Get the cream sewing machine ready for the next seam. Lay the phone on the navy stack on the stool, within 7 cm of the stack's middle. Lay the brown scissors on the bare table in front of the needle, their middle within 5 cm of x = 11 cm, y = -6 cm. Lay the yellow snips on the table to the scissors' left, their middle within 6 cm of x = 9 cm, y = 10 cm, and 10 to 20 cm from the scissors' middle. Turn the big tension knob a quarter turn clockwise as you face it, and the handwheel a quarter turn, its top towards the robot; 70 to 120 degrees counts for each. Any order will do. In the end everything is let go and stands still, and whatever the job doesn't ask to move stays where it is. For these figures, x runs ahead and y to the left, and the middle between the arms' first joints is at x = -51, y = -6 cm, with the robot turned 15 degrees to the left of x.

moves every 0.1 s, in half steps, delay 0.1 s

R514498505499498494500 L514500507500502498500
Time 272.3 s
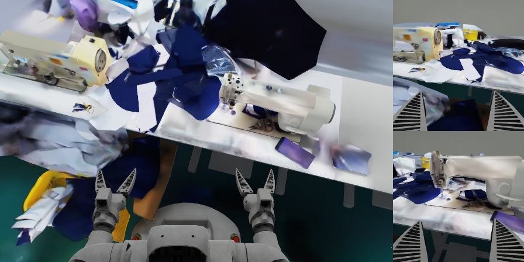C564 R557786348501538593600501498118e536736188 L428787349501538593600499499119e424733187

R529498508498494490500 L526502516501504496500
R556492520493488481500 L557502534502510489492
R578488527492484473500 L581506549503514485492
R590482534492482467500 L598504559504516483488
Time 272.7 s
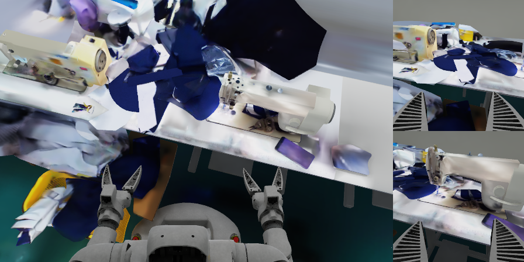C564 R569786350501542591599488505118e544743192 L438788355509537592599493493110e423741191

R593482538492480467500 L601502563504516483493
R595486537490480467500 L601500563504516483489
R595486537490480465500e632526553 L601500563504516483493
R597486537490480465500e629502550 L601502563504516483489
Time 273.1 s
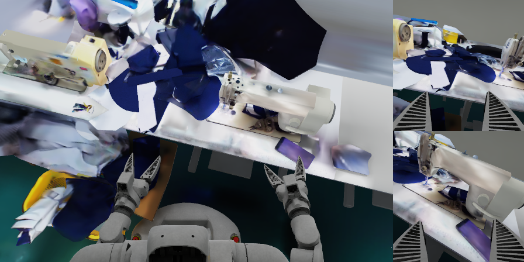C564 R590782357500548588592465519118e565753202 L459789366524533591596481482095e423758204

R597488537490480465500 L601502563504516483493
R599486536490480465500 L603502564504516481489
R599484538491478463500 L601500565504516481493
R598484541491478463500 L601500565504514481489
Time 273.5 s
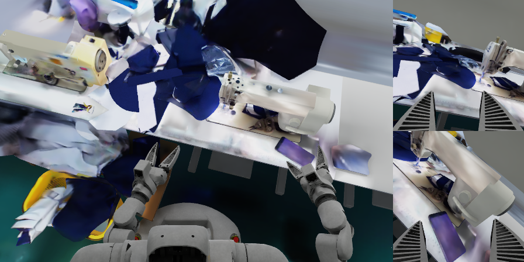C564 R611780363501554584577446534118e587750211 L480790378538527588590469471080e426771219

R596484543489478463500 L601500565504514483493
R592482552489478462500 L601498563506512480489
R588482559488478460500 L599494565505508478493
R575482575489478462500 L599496565505502476489
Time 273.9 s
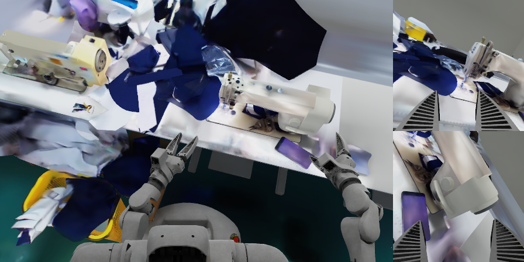C564 R630777373505559580555431548118e603743224 L500792389548520585583458463064e433779234

R565480585489478462500 L599494565505498476493
R550476589491478463500 L599496563504490474489e551514568
R535478588492480467500 L599494563503484470493e555508569
R526484574492484475500 L588496559503474470490
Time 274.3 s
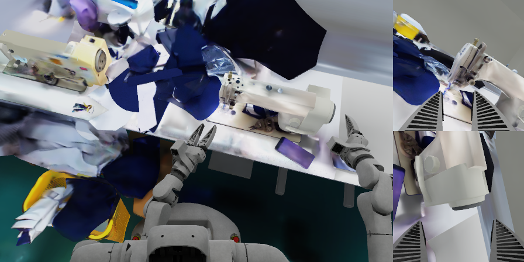C564 R642773388509563577530424558118e613735239 L521792401547509588576445465049e444781247

R519484563493488479500 L583494557501468471494
R512490542496492484500 L570492543500472475493e572486571
R506492527498494490500 L558490536501478479500e549488579
R503498512 L531494528501486487500
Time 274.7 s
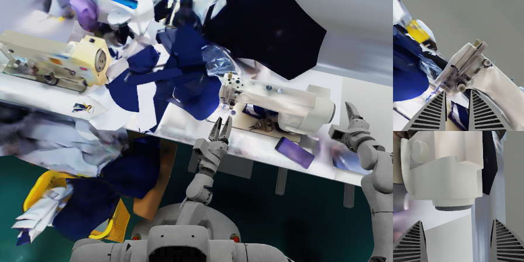C564 R645771397512564576518424562118e617730249 L535792409530502595570432479039e458779259

R501498506 L523492519502490491500
L509494510501494494500e503498530
L503496503e492502518
L495498503
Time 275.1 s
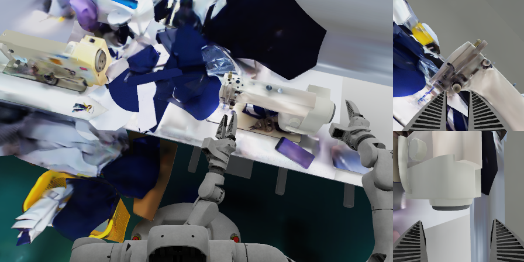C564 R645771398512564576518424562118e617729250 L538791411526500596568429482039e461778266

L495500503
hold
hold
hold
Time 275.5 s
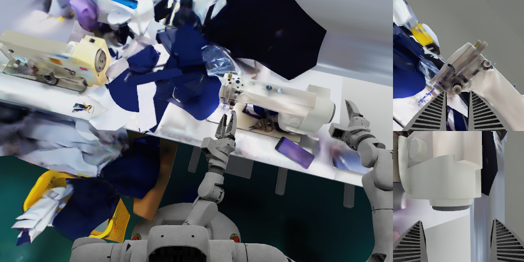C564 R645771398512564576517424562118e617729251 L538791411526500597568429482039e460778268

hold
R494510512 L504500516
R491520525 L508500533
R492520535 L509496539e491496558
R492516537 L510492535e485496559
R492514537 L505494530
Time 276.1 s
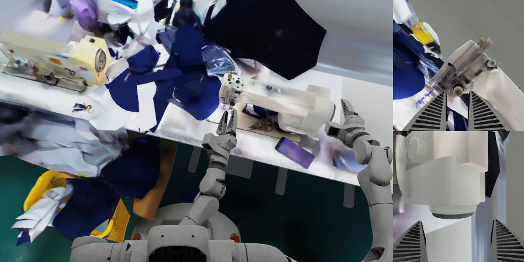C564 R643776403511565575517424563118e617728255 L540791417526501597568428482039e460777275

R494514536 L504494524
R499504529e500504527 L503496512500500502495e485498532
R504494524e499510523 L501496506500500500495e479500532
R510476524 L495498505502500501490
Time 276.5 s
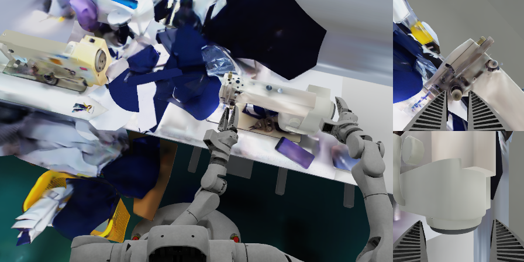C564 R642780408511565575517425563118e618727259 L541791420526501597568429482034e458777281

R509478521 L495496503502500501490
R503490512506500499500 L500500500500500500490
R502490508510500498500 L502498500500502500490e482498527
R502490508514500497500e492536481 L504500499500502500490e477498532
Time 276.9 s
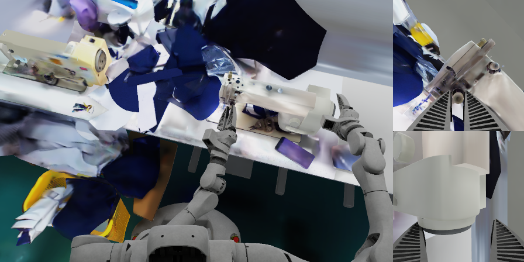C564 R643779410512564576517423562119e617729260 L541791420526501597568428483018e456777284

R502490508518500496500e489544478 L493494506503500503494
R500484508520502499500 L495496503506498515495
R499488506520500497500 L497496503509498531495
R498490509521500495500 L497496503511500537505e472494537
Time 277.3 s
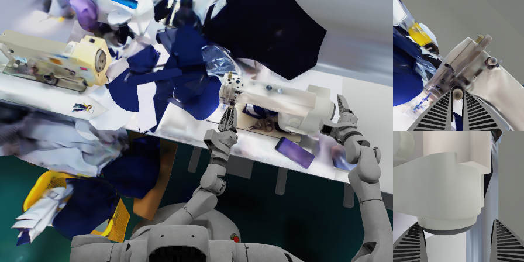C564 R643780410513556582515417554119e615736255 L541791420526500596576438480018e453777288

R498490509523500495500 L497496503511500537500e468494538
R498488509526500496500e481542474 L495494505512500540500
R498488509527500494500e478544476 L497494505511500538500
R498484511528500496500 L497494503511500538500
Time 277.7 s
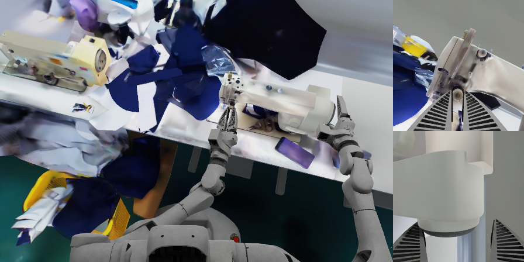C564 R643781411516542589511409541119e613742251 L541791420526501597589462476018e449776293

R498484509528500496500 L499494502511500538500
R496484511527500494500 L499494502511500538500
R496482511529500493500 L499494502511500538500
R496480511530498495500 L499494502513500538500
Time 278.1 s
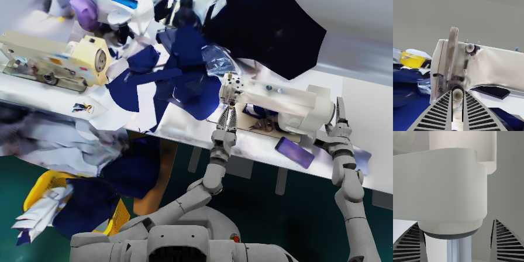C564 R644781412518526595506403525119e609748248 L540791420526501597596490474018e445775296

R496480511528498496500 L500494502513500538500
R497478513527498494500 L500494502511500538500
R497478513527498494500 L500494502511500538500
R497476513526500496500 L500496502511502538500
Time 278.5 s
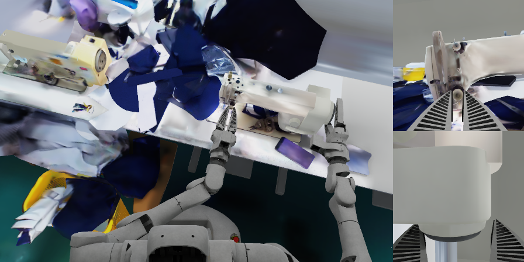C564 R644781413518509598502400509119e605754249 L540791420525501597595518475018e443774299

R496476511526500496500 L500496502511502538500
R496476511523498495500 L500496502511500538500e497496507
R496476511521498495500 L502496501511500538500e501496506
R496476511520498497500 L502496501509500537500
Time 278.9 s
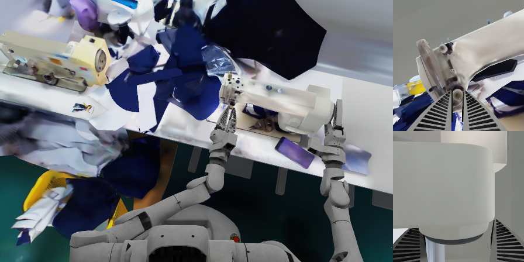C564 R644781414518495598498400496119e602759253 L540791420525500597586545477018e442773302

R496476509520498497500 L502496501511502537500
R494476508518498498500 L504496501511502538500
R496476507514500499500 L504496501511502538500
R494478508510500500500 L504496501511502538500
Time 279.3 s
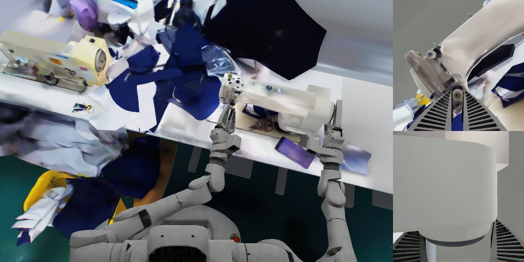C564 R644780414518487597496401487119e599762256 L540791420525500597571568481018e443771305

R493478506506498499500 L504498501511502538500
R493480504 L504498501505502523500
R493480504 L504498501502502508500
R493480504506498501500 L504498501e501502496
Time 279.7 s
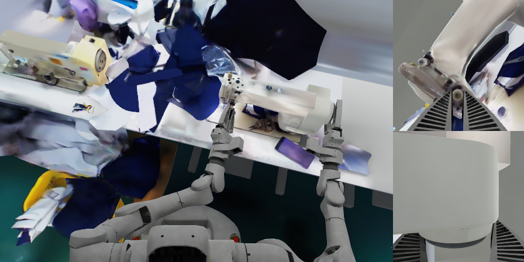C564 R644780415518486597496401486119e598763257 L540791420525501597559579484018e443769307

R500500500500500500500 L500500500500500500500
L500500500500500500500
hold
R500496500
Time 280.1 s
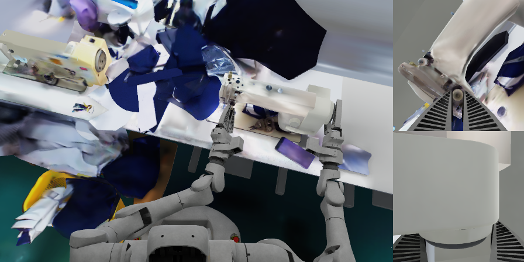C564 R644780415518486597496401486119e598763258 L540791420525501597558580484018e443770306

R500496500
R514496491504500501500 L500500500500500500521
R528498481508498500500 L500500500500500500521
R533506466496498507500 L501500498500502502514
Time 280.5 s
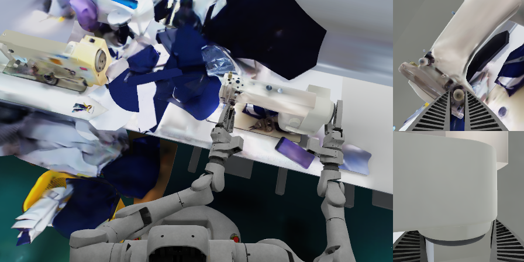C564 R647779413517483597496401483119e600762256 L540790420525501597559579484035e443770306

R525516457482500512500 L503502495
R502528448471498517500 L498504484
R489542443466498520500 L495502470
R482544441464500521500 L491502451
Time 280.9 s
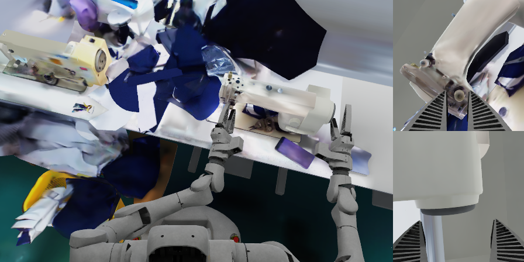C564 R649779405518499598508400498119e604755246 L540790418526501597558580484037e442771305

R481548439464500521500 L487502437502502500500
R483546438464500521500 L488506447
R487544437464500523500 L490508465
R487542437464500523495 L494502483
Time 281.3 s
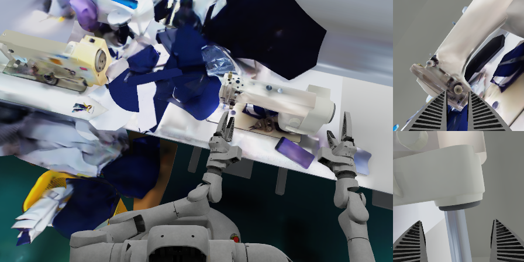C564 R646784395515524596522405521119e607746235 L538790409526500596558580484037e438773301

R489540437464500523495 L498502490
R490538439464500523500 L499500496
R490534441466502522500
R486532448466502520500
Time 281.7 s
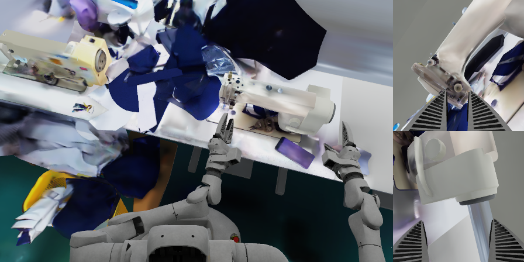C564 R643789385509548587535417542114e608739230 L537790408526500596558580484037e437774300

R483532453466502522500
R479530462468500522500
R476528469468500522500
R472528478466502520495
